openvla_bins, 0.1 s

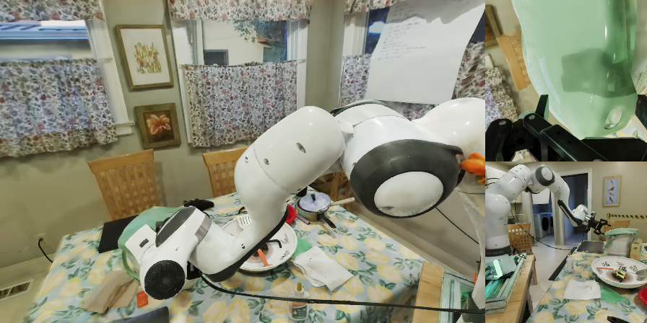R -259 260 733, -36 14 92, 1 99 -15, 88. Camera 711, -6 -93 -36

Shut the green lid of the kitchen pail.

128 130 129 129 128 128 252
